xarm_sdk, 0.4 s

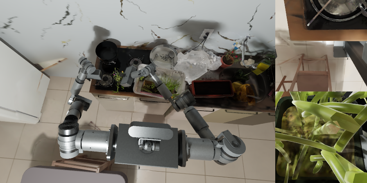R 494 223 159, 14 64 -76, 98 -22 0, 60. L 459 423 165, -1 1 -100, -2 -100 -1, 80. Camera -9 47 1308, 33 2 -94, 8 -100 0
right.set_servo_cartesian([494.2, 223.1, 158.5, -179.7, -40.7, 77.2])
right.set_gripper_position(641)
left.set_servo_cartesian([459.3, 422.7, 165.2, -179.6, 0.3, -1.4])
left.set_gripper_position(850)

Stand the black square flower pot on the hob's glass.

right.set_servo_cartesian([492.8, 222.8, 84.0, -179.7, -40.3, 77.6])
right.set_gripper_position(586)
